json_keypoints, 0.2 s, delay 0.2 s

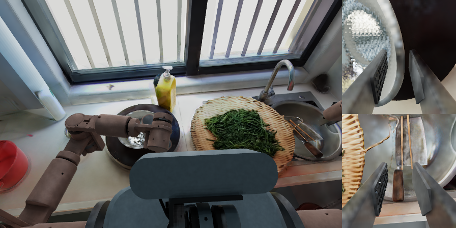R 445 -670 153, 28 0 -96, -2 -100 -1, 29. L 404 114 106, 29 20 -94, -77 -53 -35, 26. Camera -38 33 869, 62 -2 -78, -4 -100 -2
{"right": {"points": [412.3, -670.2, 268.7, 445.9, -645.4, 153.5, 444.9, -694.8, 153.2]}, "left": {"points": [369.8, 90.0, 217.9, 386.8, 102.0, 97.5, 422.1, 126.1, 113.6]}}

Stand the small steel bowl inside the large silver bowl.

{"right": {"points": [412.4, -670.2, 268.6, 446.0, -645.3, 153.4, 445.0, -694.8, 153.1]}, "left": {"points": [368.3, 89.6, 223.4, 381.4, 98.8, 101.2, 424.7, 128.3, 120.9]}}
